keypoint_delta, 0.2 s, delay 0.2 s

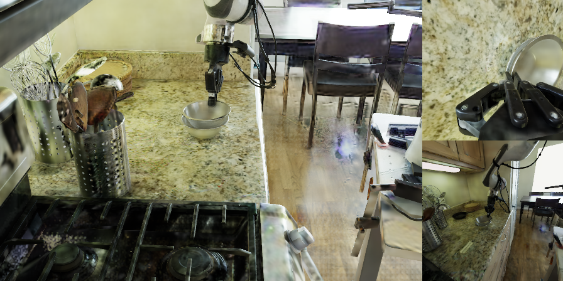R 4 557 1211, -9 90 -44, -25 -44 -86, 8. Camera 625, 0 49 87, 100 0 0

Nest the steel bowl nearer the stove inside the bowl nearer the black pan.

R498503502493497494498505508
